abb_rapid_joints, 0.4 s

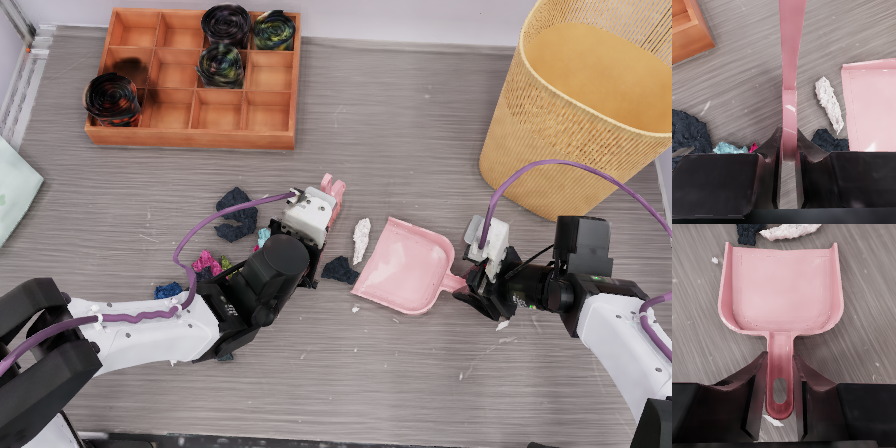R joints -5 81 36 -21 -49 -59, 271 -218 57, 33 73 -60, 91 -41 0, 25. L joints -51 102 44 31 -24 -11, 332 3 65, 83 -36 -43, -40 -91 -2, 10. Camera 4 -33 863, 40 1 -92, 5 -100 2
T_ROB_R: MoveAbsJ [-5.2,80.7,35.9,-20.9,-48.9,-59.3], vmax, fine, tool0;
T_ROB_R: g_MoveTo 25.2;
T_ROB_L: MoveAbsJ [-50.5,102.3,43.6,30.9,-24.4,-10.8], vmax, fine, tool0;
T_ROB_L: g_MoveTo 9.6;

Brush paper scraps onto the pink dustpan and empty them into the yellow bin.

T_ROB_R: MoveAbsJ [-4.6,79.9,35.5,-21.4,-48.5,-58.7], vmax, fine, tool0;
T_ROB_R: g_MoveTo 0.0;
T_ROB_L: MoveAbsJ [-59.3,106.2,51.8,22.2,-32.5,-16.9], vmax, fine, tool0;
T_ROB_L: g_MoveTo 0.0;
